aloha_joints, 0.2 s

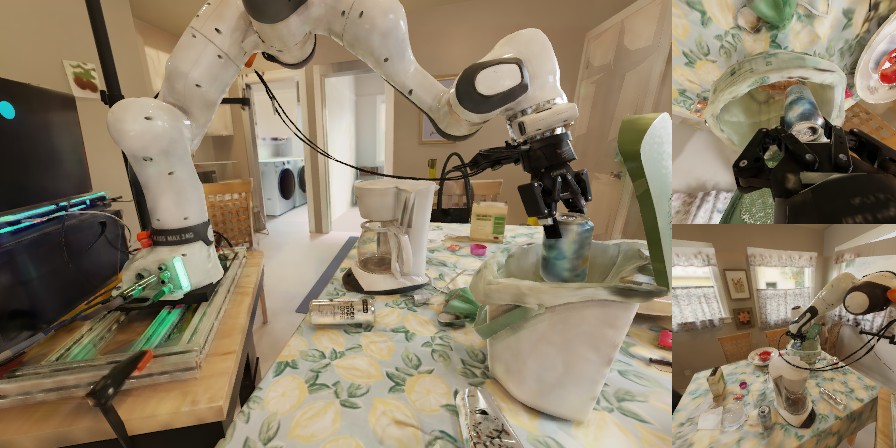R joints 4 39 -24 -91 -2 141 68, 722 -236 253, 16 -30 -94, 97 22 10, 64. Camera 268 -629 407, 12 96 -27, 99 -14 -4
[0.078, 0.676, -0.412, -1.582, -0.027, 2.461, 1.185, 0.73]

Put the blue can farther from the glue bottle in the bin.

[0.063, 0.753, -0.401, -1.543, -0.011, 2.509, 1.199, 0.73]
